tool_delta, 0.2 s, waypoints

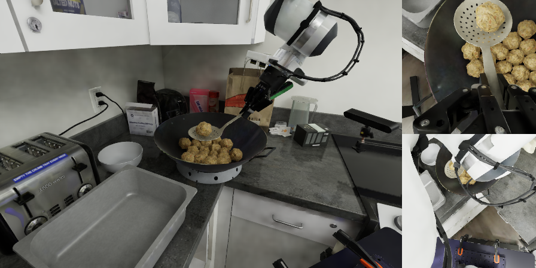R 150 238 618, -57 82 -9, -17 -1 98, 18. Camera 492, 0 46 89, 100 -1 0

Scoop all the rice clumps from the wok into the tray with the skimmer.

R539466520508500490482
